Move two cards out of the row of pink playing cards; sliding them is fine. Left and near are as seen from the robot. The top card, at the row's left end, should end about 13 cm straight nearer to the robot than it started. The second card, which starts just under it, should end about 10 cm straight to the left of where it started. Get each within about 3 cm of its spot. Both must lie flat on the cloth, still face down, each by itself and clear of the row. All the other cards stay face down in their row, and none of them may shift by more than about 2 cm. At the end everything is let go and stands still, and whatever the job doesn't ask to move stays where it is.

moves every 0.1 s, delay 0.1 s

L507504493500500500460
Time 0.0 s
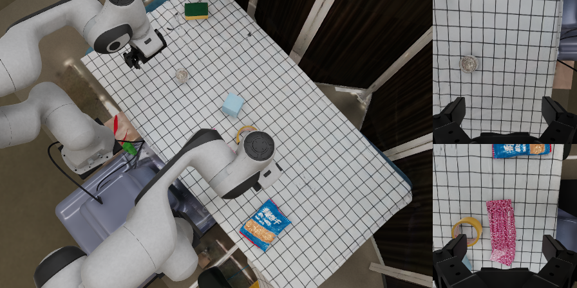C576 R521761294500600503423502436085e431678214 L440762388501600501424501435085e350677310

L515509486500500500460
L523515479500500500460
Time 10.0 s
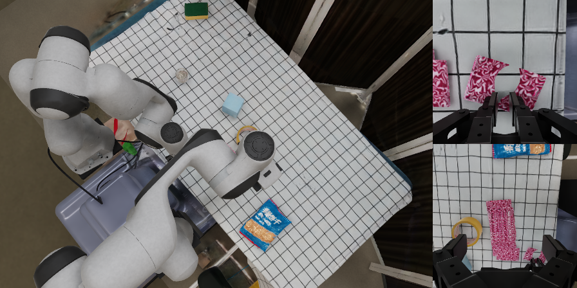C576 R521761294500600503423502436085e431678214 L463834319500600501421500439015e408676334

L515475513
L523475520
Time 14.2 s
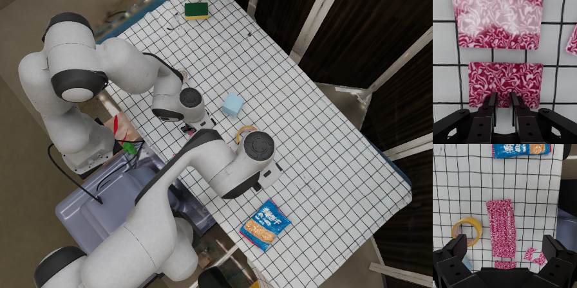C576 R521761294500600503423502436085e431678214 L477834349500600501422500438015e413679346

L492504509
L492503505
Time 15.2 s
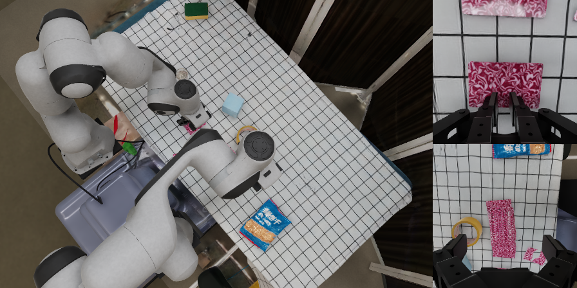C576 R521761294500600503423502436085e431678214 L473834356500600501422501438015e411678348

L498502499
L498502499
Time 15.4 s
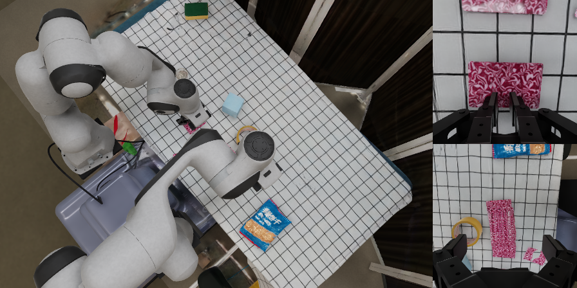C576 R521761294500600503423502436085e431678214 L473834357500600501422501438015e411678348

L498503499
L500500500
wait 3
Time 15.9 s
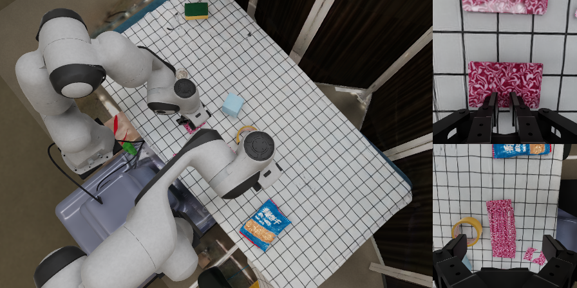C576 R521761294500600503423502436085e431678214 L473834357500600501422501438015e411678348

hold
hold
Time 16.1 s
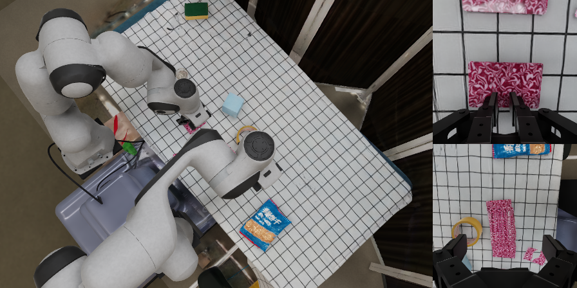C576 R521761294500600503423502436085e431678214 L473834357500600501422501438015e411678348

hold
hold
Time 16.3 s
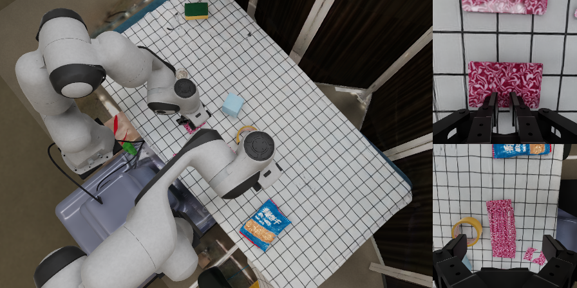C576 R521761294500600503423502436085e431678214 L473834357500600501422500438015e411678348

L500493500
L500486500
L499468499501500499540
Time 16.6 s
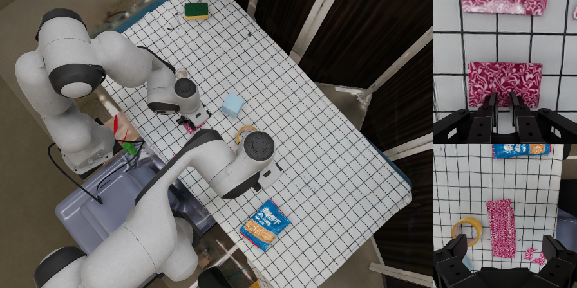C576 R521761294500600503423502436085e431678214 L473833357500600500422500438015e410678347

L496457498501500500540
L494452496500500500540
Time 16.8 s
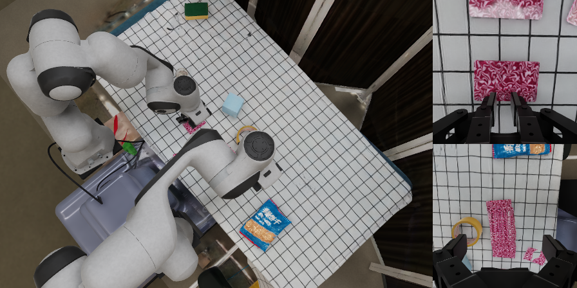C576 R521761294500600503423502436085e431678214 L473827357500600501422501438023e404675344

L494455496500500500540
L494458495500500500540
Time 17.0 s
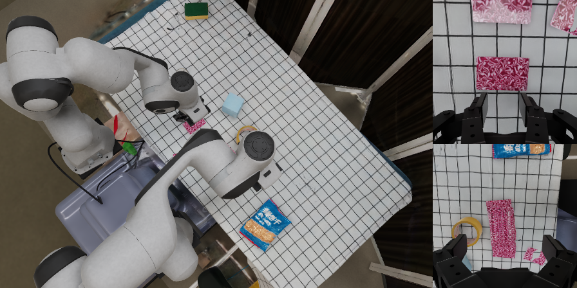C576 R521761294500600503423502436085e431678214 L472817356500600501422501438041e394671336

L491458494500500500539
L493465493500500500530
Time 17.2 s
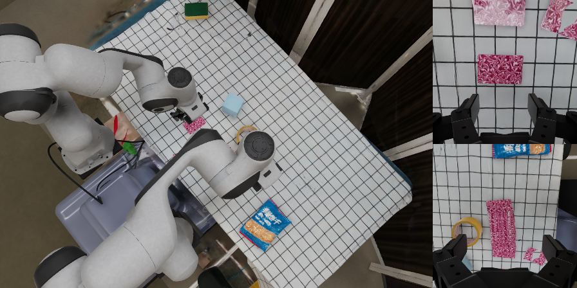C576 R521761294500600503423502436085e431678214 L471808355500600501422501438060e386670330

L493474495500500500520
L497490498500500500511
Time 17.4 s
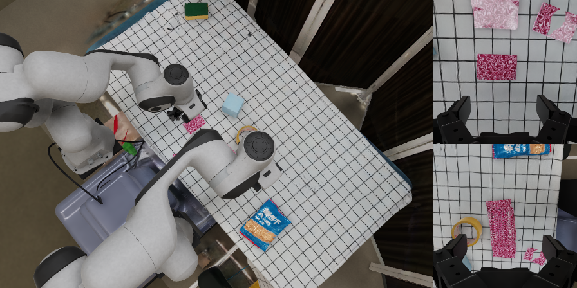C576 R521761294500600503423502436085e431678214 L470801354500600501422501438079e378669325

L500497500
hold
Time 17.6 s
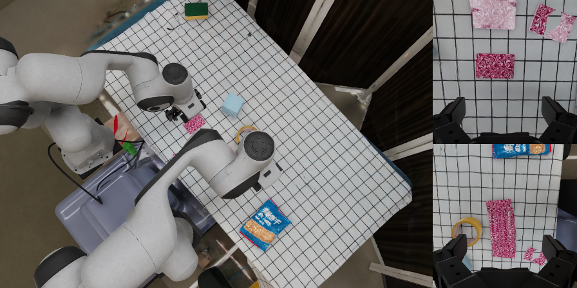C576 R521761294500600503423502436085e431678214 L469799353500600501422501438085e376669324

hold
hold
hold
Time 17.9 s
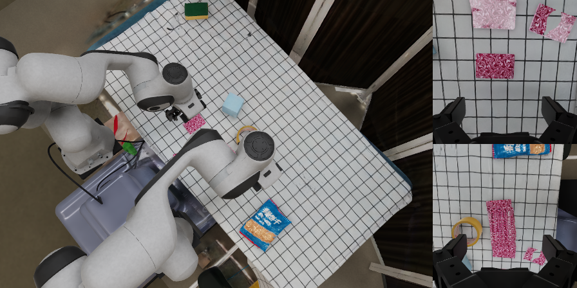C576 R521761294500600503423502436085e431678214 L469799353500600501422501438085e376669324

hold
hold
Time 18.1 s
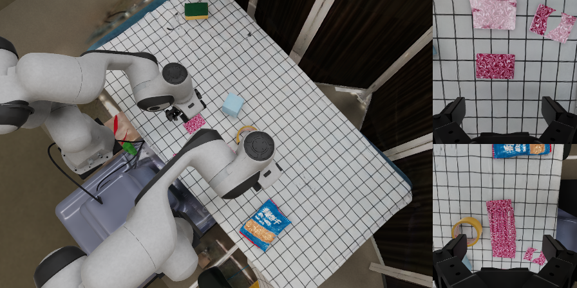C576 R521761294500600503423502436085e431678214 L469799353500600501422501438085e376669324

hold
hold
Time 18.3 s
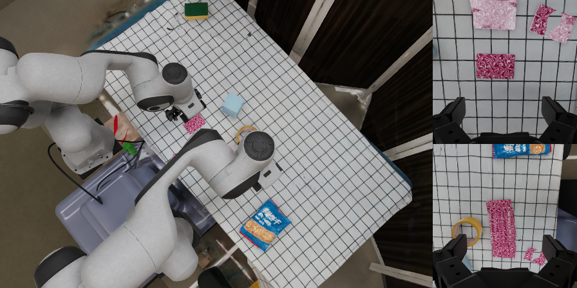C576 R521761294500600503423502436085e431678214 L469799353500600501422501438085e376669324

hold
hold
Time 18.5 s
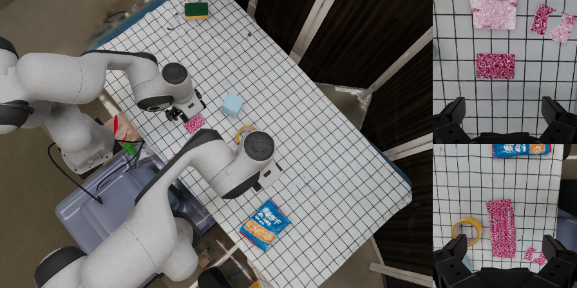C576 R521761294500600503423502436085e431678214 L469799353500600501422501438085e376669324

hold
hold
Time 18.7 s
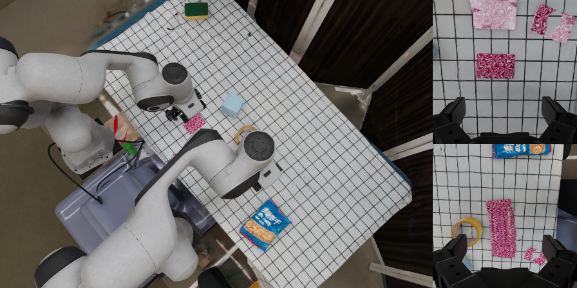C576 R521761294500600503423502436085e431678214 L469799353500600501422501438085e376669324

hold
hold
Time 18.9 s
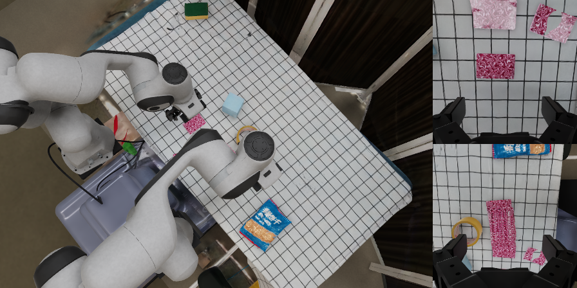C576 R521761294500600503423502436085e431678214 L469799353500600501422501438085e376669324

hold
hold
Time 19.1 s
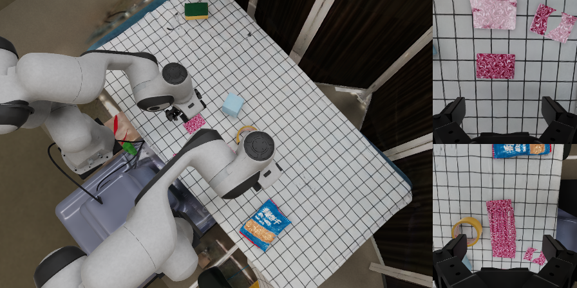C576 R521761294500600503423502436085e431678214 L469799353500600501422501438085e376669324

done
